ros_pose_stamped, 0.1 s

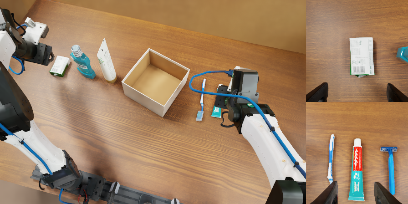R 392 -176 139, 64 3 -77, 5 -100 0, 40. L 368 493 143, 47 8 -88, 4 -100 -7, 66. Camera -17 -22 823, 41 11 -90, 27 -96 1
right_pose: {position: {x: 0.3922, y: -0.1759, z: 0.1393}, orientation: {x: -0.940, y: -0.023, z: -0.340, w: 0.006}}
right_gripper: {position: 0.0398}
left_pose: {position: {x: 0.3676, y: 0.4928, z: 0.1432}, orientation: {x: -0.970, y: -0.009, z: -0.241, w: 0.039}}
left_gripper: {position: 0.0658}

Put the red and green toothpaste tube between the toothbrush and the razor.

finished: true
